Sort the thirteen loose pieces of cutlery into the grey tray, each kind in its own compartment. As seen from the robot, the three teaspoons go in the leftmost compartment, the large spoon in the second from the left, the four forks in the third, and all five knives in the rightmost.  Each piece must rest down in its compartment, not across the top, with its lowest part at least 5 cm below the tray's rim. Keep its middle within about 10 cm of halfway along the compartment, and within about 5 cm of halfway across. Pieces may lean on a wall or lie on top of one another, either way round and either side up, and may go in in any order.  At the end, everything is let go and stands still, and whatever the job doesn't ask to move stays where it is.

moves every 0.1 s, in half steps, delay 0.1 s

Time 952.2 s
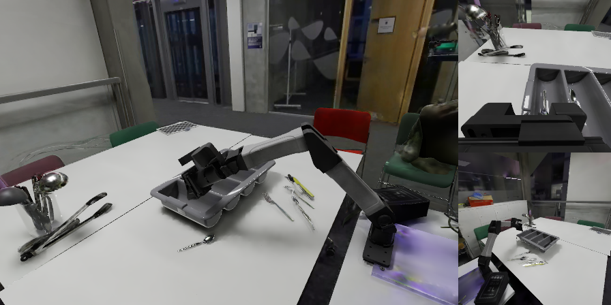C525 R457628429428556541548497588022

R513460433495492495500
R507456430494492497500
R503456428494492499500
R501458415492488499500
R500484411492486497500
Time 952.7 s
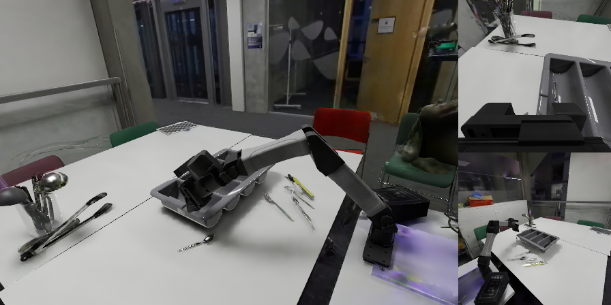C525 R457629415429561535541496591022

R503510416493486495500
R503522432493488495500
R506544456493490495500
R508560473493492493500
R506566483493494493500
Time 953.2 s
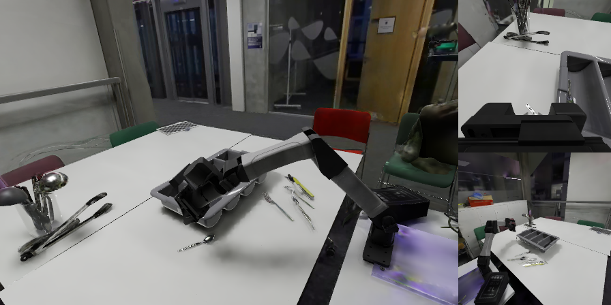C525 R458634404428564527533497594022

R500554486495494495500
R496540487494496499500
R495534489
R495530491
R497530494498498500500
